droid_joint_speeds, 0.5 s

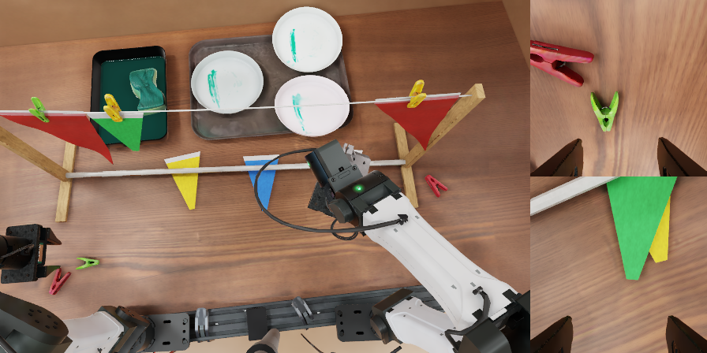R joints 27 77 48 -48 11 48, 246 -159 102, 28 -6 -96, -37 -93 -5, 53. L joints 53 89 56 -63 8 -38, 159 418 83, 6 -18 -98, 100 3 5, 44. Camera 50 -6 853, 32 -2 -95, -5 -100 0

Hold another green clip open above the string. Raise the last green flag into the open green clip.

[0.00, 0.00, -0.01, 0.01, 0.00, -0.01, 0.43, -0.01, 0.01, 0.00, -0.01, -0.01, -0.01, 0.53]
